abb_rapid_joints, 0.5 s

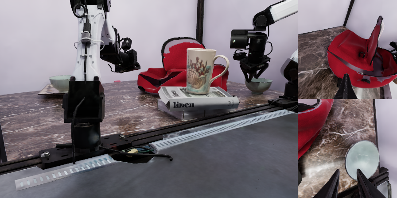R joints 46 62 37 -64 29 48, 161 -359 77, 32 -34 -88, -14 -94 31, 41. L joints -30 120 76 16 36 -7, 429 33 121, 31 -87 -37, -81 -45 38, 0. Camera -552 563 269, 83 -49 -25, -51 -86 -1
T_ROB_R: MoveAbsJ [45.7,61.5,36.8,-64.3,28.8,47.5], vmax, fine, tool0;
T_ROB_R: g_MoveTo 40.5;
T_ROB_L: MoveAbsJ [-30.4,120.1,76.1,16.3,36.4,-6.8], vmax, fine, tool0;
T_ROB_L: g_MoveTo 0.0;

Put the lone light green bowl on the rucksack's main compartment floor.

T_ROB_R: MoveAbsJ [40.6,62.9,32.9,-54.6,28.6,40.6], vmax, fine, tool0;
T_ROB_R: g_MoveTo 39.9;
